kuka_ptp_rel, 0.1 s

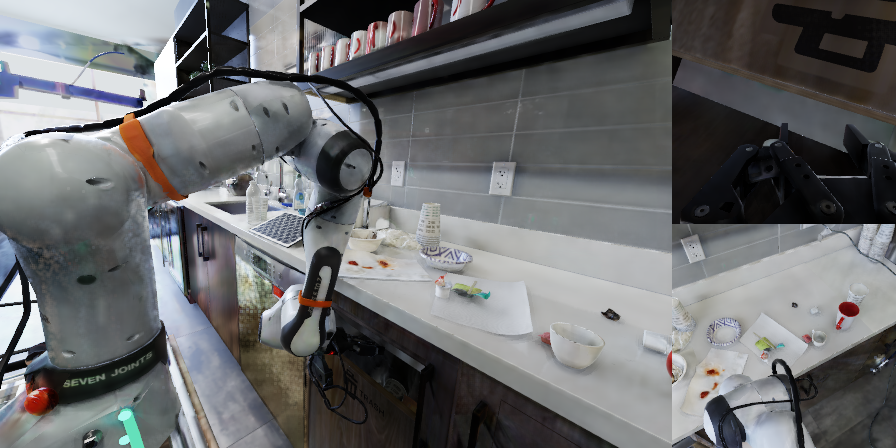R joints -7 65 19 -122 -151 96 147, 571 32 -230, 86 -39 -33, 28 90 -33, 54. Camera 17 -424 289, 63 75 -21, 77 -64 3

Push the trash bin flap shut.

PTP_REL {A1 0.24, A2 -0.05, A3 -0.18, A4 0.02, A5 0.13, A6 0.07, A7 0.20}
GRIP(53.9)
